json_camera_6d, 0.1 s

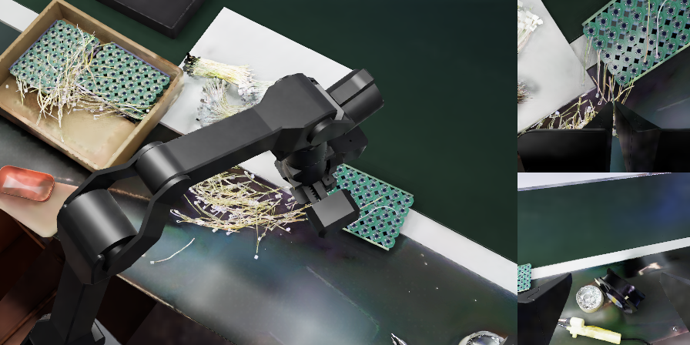R 319 212 663, 54 -25 80, 72 63 -29, 86. L 66 23 969, 9 38 92, 48 80 -37, 1. Camera 975, 0 -41 -91
{"right": {"position": [0.319, 0.212, 0.663], "rotation": [0.432, -0.737, -0.519, 0.721, 0.628, -0.293], "gripper": 0.086}, "left": {"position": [0.066, 0.023, 0.969], "rotation": [0.875, -0.471, 0.112, 0.476, 0.796, -0.374], "gripper": 0.001}}

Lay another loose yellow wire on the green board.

{"right": {"position": [0.319, 0.212, 0.663], "rotation": [0.432, -0.738, -0.519, 0.720, 0.628, -0.293], "gripper": 0.086}, "left": {"position": [0.109, 0.021, 0.977], "rotation": [0.870, -0.480, 0.115, 0.485, 0.791, -0.373], "gripper": 0.000}}
